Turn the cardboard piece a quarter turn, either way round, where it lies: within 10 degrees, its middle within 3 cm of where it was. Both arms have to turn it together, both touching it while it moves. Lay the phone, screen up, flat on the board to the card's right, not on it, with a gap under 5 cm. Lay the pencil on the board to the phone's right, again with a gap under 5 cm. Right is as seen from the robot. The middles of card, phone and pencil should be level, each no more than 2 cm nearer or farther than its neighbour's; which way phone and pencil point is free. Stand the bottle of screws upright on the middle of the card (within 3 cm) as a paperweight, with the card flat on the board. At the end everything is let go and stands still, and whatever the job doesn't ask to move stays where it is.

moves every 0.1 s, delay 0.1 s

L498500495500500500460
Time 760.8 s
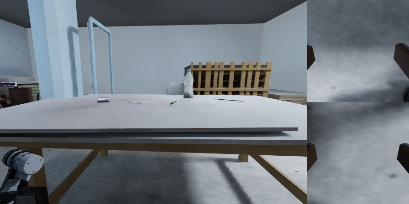C510 R619647346497597526600504497074e646648296 L386642363501600502600499498075e383637316 E500510

L495500489500500500460
L494501487500500500460
L495501487500500500461
L495501487500500500476
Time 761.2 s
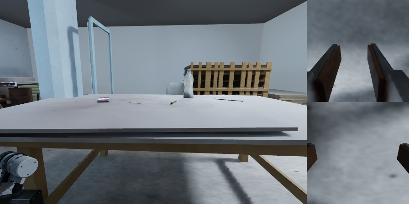C510 R619647346497597526600504497074e646648296 L384642358501600502600499499003e382639315 E500510

L494500487
L494500487
L495501488
L497501492
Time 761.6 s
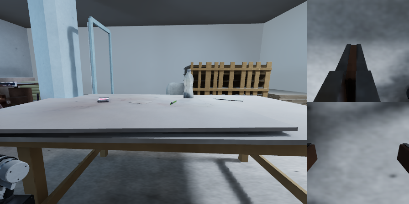C510 R619647346497597526600504497074e646648296 L382642352501600502600499499000e380639314 E500510

L488478497
L477456499
L475448502
L472448500
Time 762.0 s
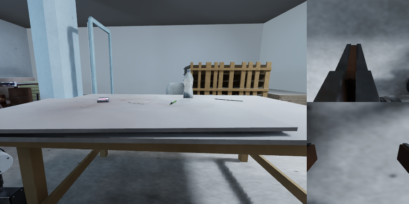C510 R619647346497597526600504497074e646648296 L375627351502600501600498499000e370629319 E500510

L472448500
L473447501
L473447500e457446507
L473448500e461446503
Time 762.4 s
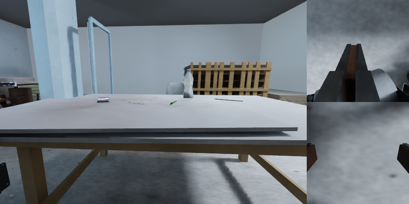C510 R619647346497597526600504497074e646648296 L363605351502600501600498498000e349607324 E500510

L473448500
L474448500
L475448500e471445495
L474447500e470444490
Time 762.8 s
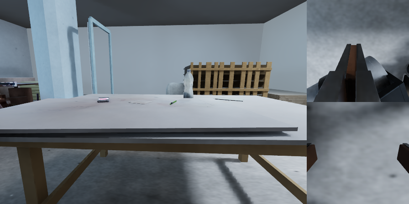C510 R619647346497597526600504497074e645648296 L352583351502600502600498498000e338586325 E500510

L482459499
L493470499
L497474500e496474498
L497474500e502476501
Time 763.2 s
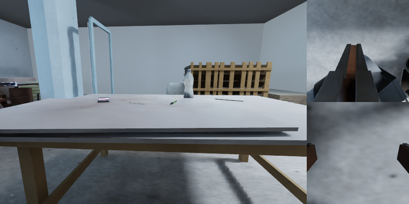C510 R618647347497596526600504497074e646647295 L348568351502600502600498499000e332570324 E500510

L496473499
L497473501
R500503499 L496474500
R500506499 L498482500
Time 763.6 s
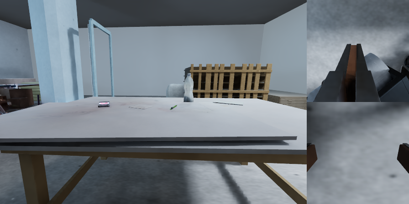C510 R614657346497597526600504496074e642654287 L342570352502600502600499498000e329574325 E500510

R500508499 L498482500
R500509500 L497477500
R501508499 L496474499
R500507499 L498483500
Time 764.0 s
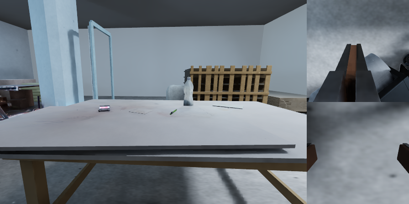C509 R618662347497597526600504497074e647655282 L344567351501600502600499499000e332571324 E500510

R500507499 L500493500
R500509501
R500509501
R500507500
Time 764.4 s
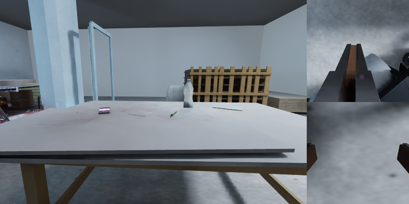C510 R617671345497597526600504496074e646661277 L344573351501600502600499498000e331576323 E500510

R500504500
R500502500
hold
hold
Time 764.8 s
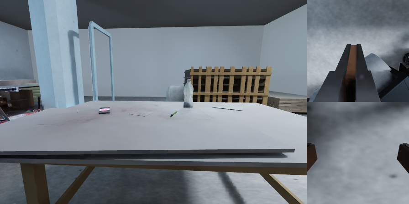C510 R617672345497597526600504496074e646660276 L344573351501600502600499498000e331575323 E500510

R500488500500500500460 L498488500
R500476500500500500460 L497479500
R500482501500500500460 L498482500
R500481500500500500461 L498481500
